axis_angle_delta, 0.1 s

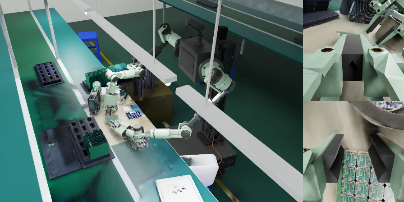R 612 -154 20, 20 -13 -97, -97 11 -21, 27. L 617 -13 36, 37 -91 -19, -82 -41 40, 0. Camera 867 1535 1282, -28 -78 -56, -94 34 0

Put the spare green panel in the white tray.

right position: 0.1 0.3 -0.1; rotation: 0.89 -0.18 -0.41 0.9; gripper: 2.7
left position: 0.0 -0.3 0.6; rotation: -0.44 0.88 0.19 8.0
